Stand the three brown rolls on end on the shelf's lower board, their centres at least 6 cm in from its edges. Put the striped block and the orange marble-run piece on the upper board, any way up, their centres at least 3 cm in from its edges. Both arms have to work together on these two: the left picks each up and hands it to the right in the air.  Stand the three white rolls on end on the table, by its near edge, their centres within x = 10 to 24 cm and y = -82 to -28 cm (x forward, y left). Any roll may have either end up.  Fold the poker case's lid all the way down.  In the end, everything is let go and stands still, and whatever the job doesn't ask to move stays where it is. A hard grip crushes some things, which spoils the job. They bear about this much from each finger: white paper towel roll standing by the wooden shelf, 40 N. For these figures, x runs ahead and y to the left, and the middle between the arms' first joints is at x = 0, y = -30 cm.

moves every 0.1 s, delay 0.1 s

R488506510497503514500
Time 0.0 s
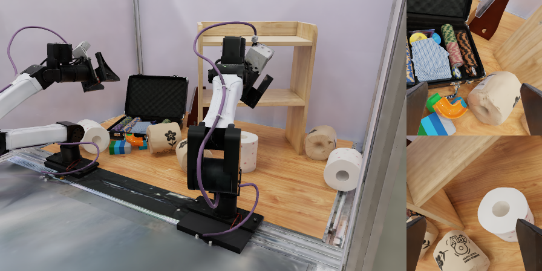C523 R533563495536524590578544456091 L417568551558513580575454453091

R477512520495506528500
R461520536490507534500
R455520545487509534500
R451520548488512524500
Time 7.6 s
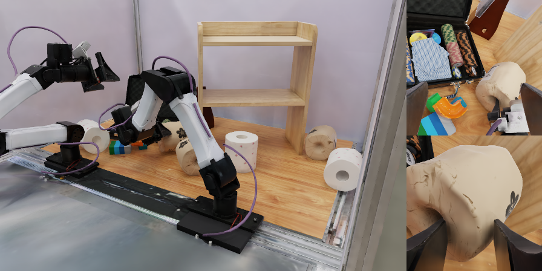C523 R467618544552510585573443462045 L417568551558513580575454453091

R496487495499497504490
R495476485499498502490
R492462479499498503490
R488451476502497505460
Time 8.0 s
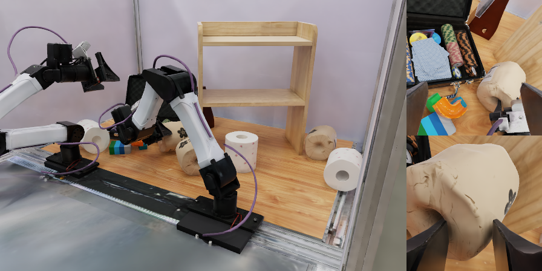C523 R468617543552511584572441463042 L417568551558513580575454453091

R485444474504497506461
R485440474505498507464
R490444475504499506466
R494448475504500504466
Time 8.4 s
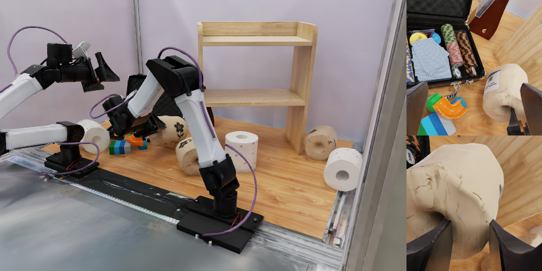C523 R464606536548514587575443467035 L417568551558513580575454453091

R500461480503501502466
R503472486503502501490
R504478492504502501490
R504479494505502502490
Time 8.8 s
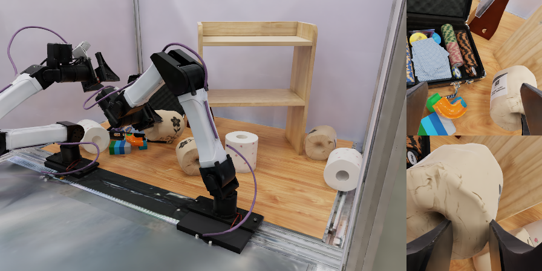C523 R462600532546516587576443470035 L417568551558513580575454453091

R502477496506502503490
R502477496506502503490
R502479496506502503490
R501482497505502502490
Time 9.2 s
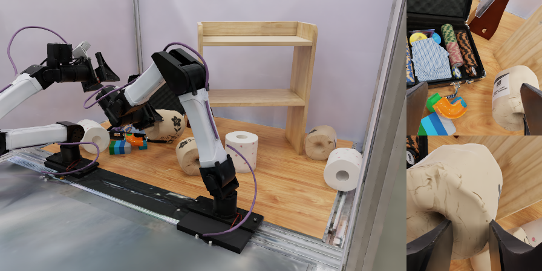C523 R463598532546516587577444469035 L417568551558513580575454453091

R501489498504502501490
R500497499
hold
hold
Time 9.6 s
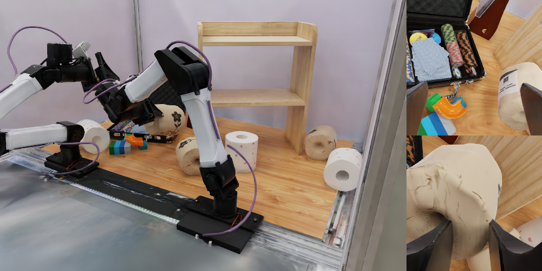C523 R463594531548513587577447465035 L417568551558513580575454453091

R499502501
R499503501
R499503501
R499503501
R499503501
R499503501
R499503501
R499503501
R499503501
R499504501
R500504500
R500503500
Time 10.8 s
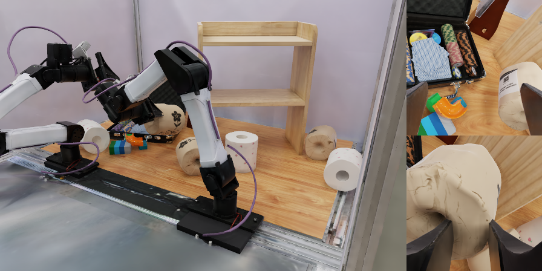C523 R463594531548512587577447465034 L417568551558513580575454453091

hold
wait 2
R507504491485494506490
R515507482470489512490
R523492472465489525490
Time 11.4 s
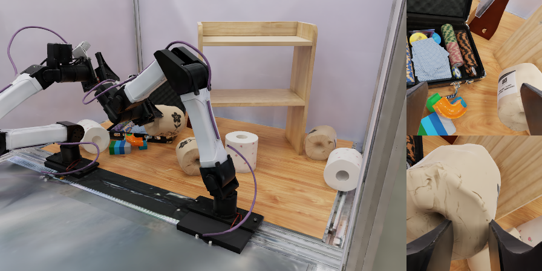C523 R463597530544520587578444473034 L417568551558513580575454453091

R530471464466493536490
R536457459470499542490
R536458453470502543490
R542469447469505540490
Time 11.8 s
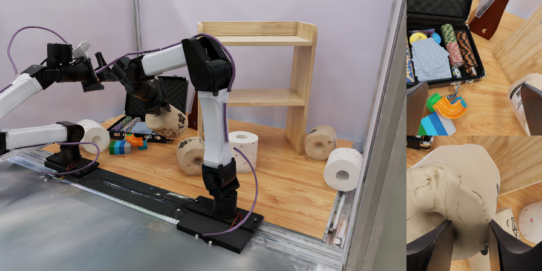C523 R472586524530551581593465487034 L417568551558513580575454453091

R546477443466507537490
R556479447471511533490
R562475452476514530490
R566471463487521528490
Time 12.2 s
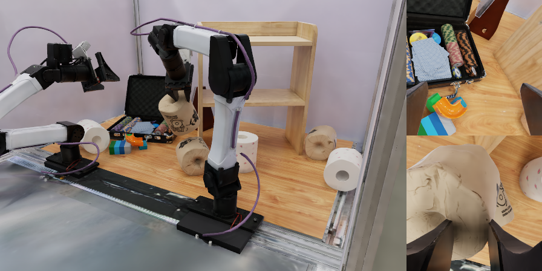C523 R493574512517577561597496477034 L417568551558513580575454453091

R567468473495526526490
R566469482503531524490
R564469489508534523490
R560469499514535522490
